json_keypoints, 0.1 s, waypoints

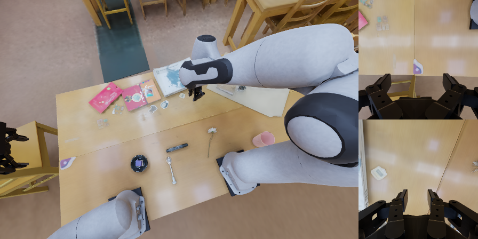R 422 -204 143, -17 13 -98, -96 -25 14, 34. L 317 497 340, 0 -1 -100, -100 1 0, 85. Camera 89 -1 862, 30 -11 -95, -33 -95 1
{"right": {"points": [443.4, -219.0, 260.5, 448.3, -197.2, 139.5, 396.6, -210.8, 147.0]}, "left": {"points": [316.9, 498.1, 460.3, 264.5, 497.6, 340.3, 369.4, 496.7, 340.3]}}

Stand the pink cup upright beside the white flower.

{"right": {"points": [377.4, -317.1, 278.1, 371.5, -281.3, 160.6, 322.9, -303.6, 168.7]}, "left": {"points": [317.0, 497.9, 460.3, 264.5, 497.5, 340.3, 369.5, 496.5, 340.3]}}
